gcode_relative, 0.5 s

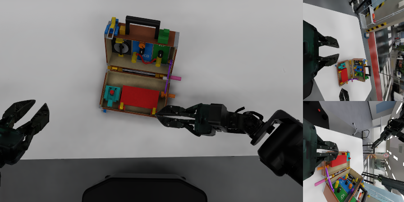R 394 -35 86, 13 90 -42, 99 -15 0, 0. L 398 272 197, 68 -18 -71, -26 -97 0, 27. Camera 303 -1 843, 17 -1 -98, 2 -100 2

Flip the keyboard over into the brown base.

T1 G91 G1 X15.6 Y-2.3 Z1.2
T2 G91 G1 X0.0 Y0.0 Z0.0 A0.0 B0.0 C0.0 S28.4
